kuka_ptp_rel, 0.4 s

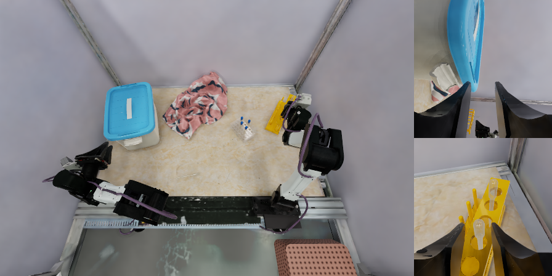R joints -15 105 41 59 -3 1, 474 -430 134, 97 -22 -9, -22 -97 -2, 30. L joints 74 47 14 24 71 -81, 216 423 215, 100 5 -7, 7 -1 100, 28. Camera -108 -23 859, 48 3 -87, 0 -100 -3

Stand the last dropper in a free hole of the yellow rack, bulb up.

R: PTP_REL {A1 2.53, A2 -13.85, A3 -7.75, A4 -15.37, A5 2.50, A6 2.53}
R: GRIP(30.3)
L: GRIP(28.7)
